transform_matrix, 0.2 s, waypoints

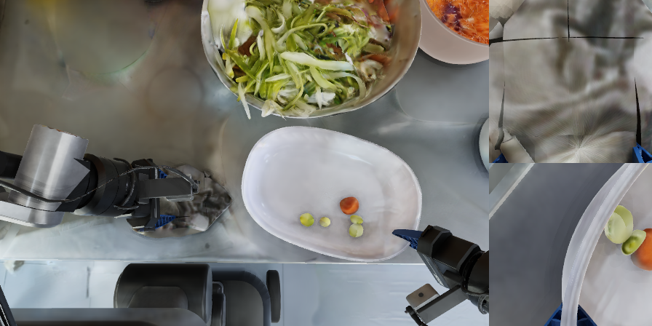R 158 -473 62, 34 42 -85, 60 59 53, 3. L 223 -32 27, 1 -37 -93, -99 -11 3, 66. Camera 159 -200 706, 20 2 -98, 1 -100 -2
right matrix: -0.724 0.603 0.335 0.158 0.688 0.595 0.416 -0.473 0.052 0.532 -0.845 0.062; gripper: 0.003
left matrix: 0.109 -0.994 0.010 0.223 -0.925 -0.105 -0.366 -0.032 0.365 0.031 -0.931 0.027; gripper: 0.066

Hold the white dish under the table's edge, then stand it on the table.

right matrix: -0.723 0.604 0.336 0.158 0.689 0.593 0.416 -0.473 0.052 0.532 -0.845 0.062; gripper: 0.000
left matrix: 0.108 -0.994 0.009 0.223 -0.925 -0.104 -0.365 -0.032 0.364 0.031 -0.931 0.027; gripper: 0.063
